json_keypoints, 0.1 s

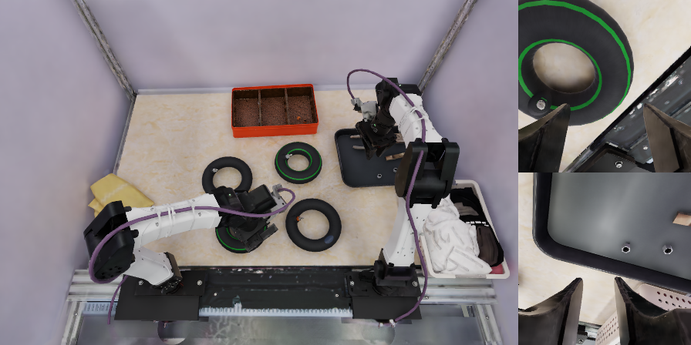R 384 -316 114, 6 9 -99, 36 -93 -6, 31. L 124 81 88, 15 -21 -97, -82 -58 0, 72. Camera -160 10 979, 48 4 -88, 1 -100 -4
{"right": {"points": [376.2, -326.5, 233.4, 374.4, -292.0, 115.7, 392.6, -339.6, 112.5]}, "left": {"points": [106.4, 106.1, 204.0, 86.9, 54.6, 88.0, 161.7, 107.3, 88.1]}}

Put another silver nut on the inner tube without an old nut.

{"right": {"points": [377.6, -352.9, 197.7, 363.9, -329.3, 78.0, 386.8, -375.2, 77.3]}, "left": {"points": [106.2, 99.9, 218.5, 89.0, 43.0, 104.7, 164.2, 95.3, 104.0]}}
